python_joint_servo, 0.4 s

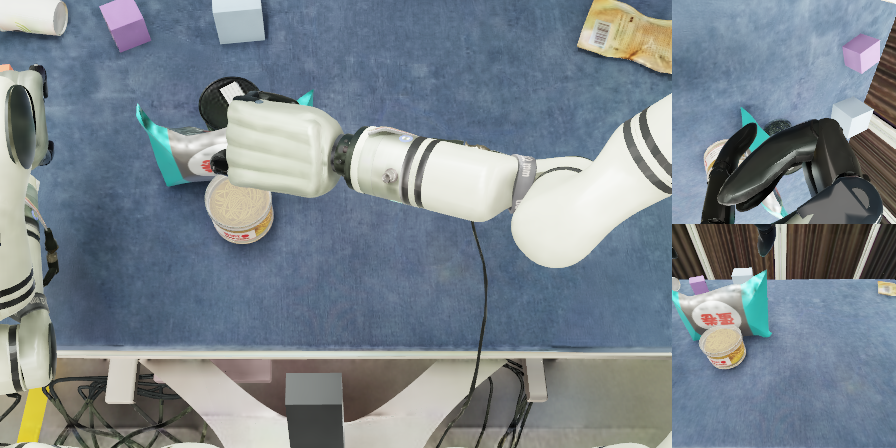R joints 84 -70 1 -116 -56 47 -75, 349 59 233, 34 3 -94, -10 99 0, 88, tips -34 79 130, -46 155 135, -44 80 83, -55 83 62, -71 78 51. L joints -76 -98 39 -112 -8 121 -4, 415 325 187, 46 -23 -86, 89 5 46, 47, tips 26 90 119, 50 130 139, 49 78 90, 57 81 65, 73 78 54. Camera -3 -2 850, 40 0 -92, 0 -100 0
right.servo_j([1.468, -1.218, 0.015, -2.028, -0.984, 0.823, -1.313])
right.gripper.move(0.088)
right.move_thumb(-0.034, 0.079, 0.130)
right.move_index(-0.046, 0.155, 0.135)
right.move_middle(-0.044, 0.080, 0.083)
right.move_ring(-0.055, 0.083, 0.062)
right.move_little(-0.071, 0.078, 0.051)
left.servo_j([-1.325, -1.706, 0.675, -1.948, -0.144, 2.106, -0.064])
left.gripper.move(0.047)
left.move_thumb(0.026, 0.090, 0.119)
left.move_index(0.050, 0.130, 0.139)
left.move_middle(0.049, 0.078, 0.090)
left.move_ring(0.057, 0.081, 0.065)
left.move_little(0.073, 0.078, 0.054)

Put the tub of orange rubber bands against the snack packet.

finish()
